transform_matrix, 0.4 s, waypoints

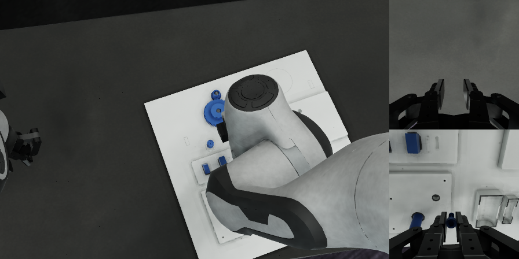R 326 -135 73, -23 -11 -97, 19 -98 7, 12. L 430 290 181, 0 0 -100, 18 -98 0, 26. Camera 157 26 1007, 31 -6 -95, -18 -98 0
right matrix: 0.954 0.190 -0.231 0.326 0.168 -0.979 -0.114 -0.135 -0.247 0.070 -0.966 0.073; gripper: 0.012
left matrix: 0.984 0.178 -0.003 0.430 0.178 -0.984 -0.001 0.290 -0.003 0.001 -1.000 0.181; gripper: 0.026

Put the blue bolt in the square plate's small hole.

right matrix: 0.959 0.182 -0.218 0.339 0.167 -0.982 -0.088 -0.120 -0.230 0.048 -0.972 0.071; gripper: 0.000
left matrix: 0.984 0.178 -0.003 0.430 0.178 -0.984 -0.001 0.290 -0.003 0.000 -1.000 0.181
